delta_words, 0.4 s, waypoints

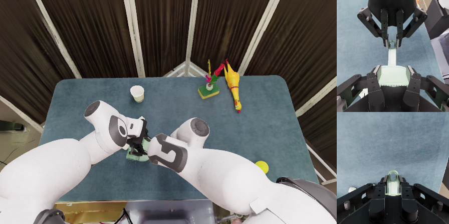R -8 945 308, -34 94 6, -18 0 -98, 20. L -92 906 319, 48 87 -9, -17 -1 -99, 51. Camera 1074, 0 88 47, 100 0 0

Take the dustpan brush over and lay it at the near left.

R right 0 close 20 L right 16 down 2 away 2 tipright 1
